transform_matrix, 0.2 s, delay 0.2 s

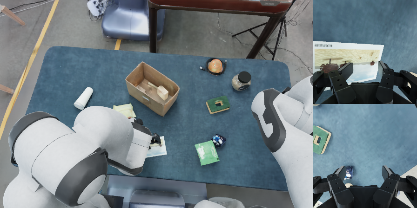R 396 -434 240, 0 1 -100, -64 -77 -1, 70. L 314 16 27, 9 -50 -86, 39 -78 49, 50. Camera 66 -10 1087, 40 3 -92, 10 -100 1
right matrix: 0.769 -0.640 0.000 0.396 -0.640 -0.769 0.007 -0.434 -0.005 -0.005 -1.000 0.240; gripper: 0.070
left matrix: 0.918 0.388 0.085 0.314 0.376 -0.781 -0.498 0.016 -0.127 0.489 -0.863 0.027; gripper: 0.050

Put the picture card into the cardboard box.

right matrix: 0.769 -0.640 -0.001 0.396 -0.640 -0.769 0.009 -0.434 -0.007 -0.006 -1.000 0.240
left matrix: 0.919 0.386 0.084 0.298 0.374 -0.781 -0.500 0.072 -0.127 0.491 -0.862 0.027
